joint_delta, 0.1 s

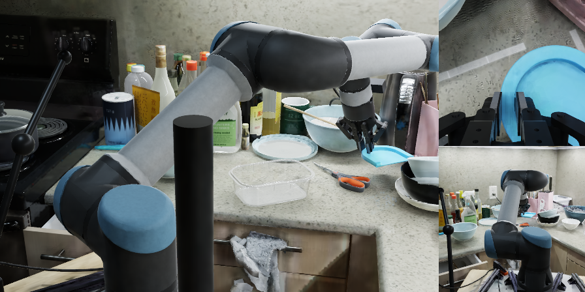R joints -183 -31 35 62 88 -197, 767 105 84, 40 1 -92, 23 -97 9, 12. Camera -443 -673 631, 63 69 -37, 74 -67 0

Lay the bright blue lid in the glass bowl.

R501490505504500501488
